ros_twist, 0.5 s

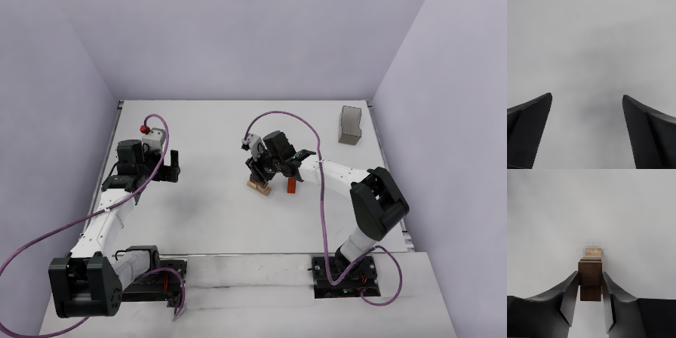R 310 -29 101, 38 58 -72, 83 -56 -1, 30. L 306 277 154, 76 -20 -61, -22 -97 5, 91. Camera -177 15 940, 51 -4 -86, -2 -100 3

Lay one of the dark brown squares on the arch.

right_twist: {linear: {x: 0.002, y: -0.002, z: 0.000}, angular: {x: 0.00, y: 0.00, z: 0.00}}
right_gripper: {position: 0.000}
left_twist: {linear: {x: 0.000, y: 0.000, z: 0.000}, angular: {x: 0.00, y: 0.00, z: 0.00}}
left_gripper: {position: 0.091}
